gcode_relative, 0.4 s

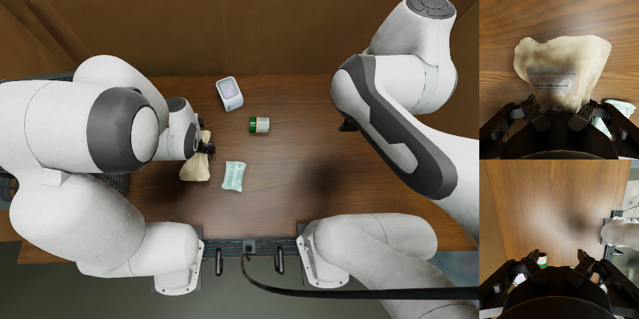R 335 -260 332, 2 0 -100, -100 2 -2, 85. L 340 191 19, -13 -5 -99, 1 -100 5, 85. Camera 7 38 907, 33 -1 -94, -4 -100 0

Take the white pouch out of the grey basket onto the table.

T2 G91 G1 X4.5 Y2.5 Z39.3 A0.0 B0.0 C0.0 S84.8
